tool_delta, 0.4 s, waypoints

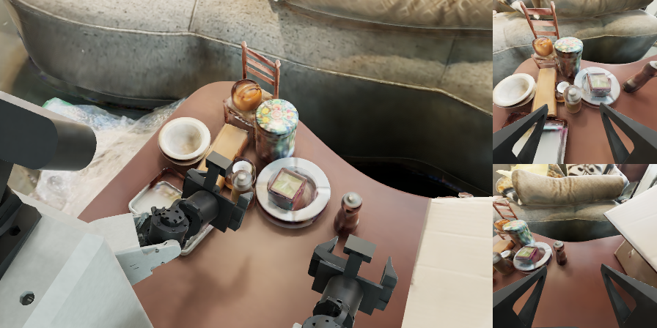R 177 905 388, 41 37 83, 90 -2 -43, 89. L -47 964 552, 47 52 71, 84 0 -55, 83. Camera 1095, -1 85 53, 100 2 0

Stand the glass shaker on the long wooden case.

R501498501 L480495532501500499501
